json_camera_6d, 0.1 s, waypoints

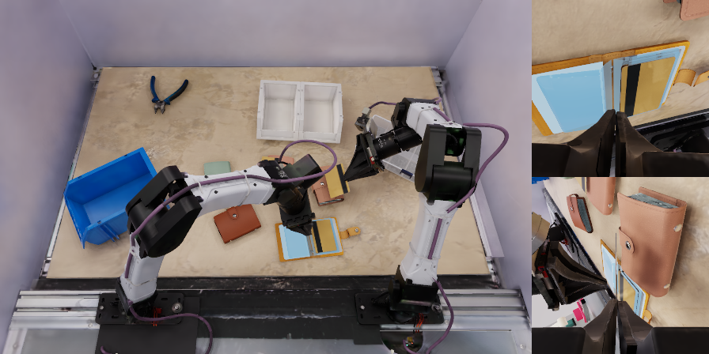R 213 -6 1003, -85 36 38, 51 35 79, 0. L 102 131 970, 35 40 85, 93 -28 -25, 0. Camera 959, 0 -48 -88
{"right": {"position": [0.213, -0.006, 1.003], "rotation": [-0.152, -0.862, 0.483, 0.507, 0.351, 0.787], "gripper": 0.000}, "left": {"position": [0.102, 0.131, 0.970], "rotation": [-0.136, -0.871, 0.471, 0.926, -0.281, -0.251], "gripper": 0.000}}

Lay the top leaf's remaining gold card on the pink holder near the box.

{"right": {"position": [0.213, 0.003, 1.021], "rotation": [-0.152, -0.865, 0.478, 0.505, 0.348, 0.790], "gripper": 0.000}, "left": {"position": [0.102, 0.131, 0.970], "rotation": [-0.136, -0.871, 0.471, 0.926, -0.281, -0.251], "gripper": 0.001}}
